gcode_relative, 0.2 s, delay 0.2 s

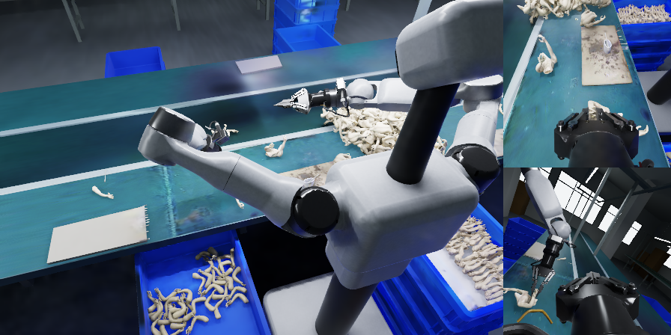R 546 86 318, 28 95 -16, 86 -17 49, 0. L 469 236 70, 2 -59 -81, -100 2 -4, 13. Camera -370 440 981, 68 -19 -71, -28 -96 0

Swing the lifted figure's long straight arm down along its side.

T1 G91 G1 X9.5 Y5.6 Z-2.0 A0.1 B0.7 C-3.5 S0.0
T2 G91 G1 X14.3 Y-3.6 Z10.3 A-2.1 B0.3 C7.7 S0.0
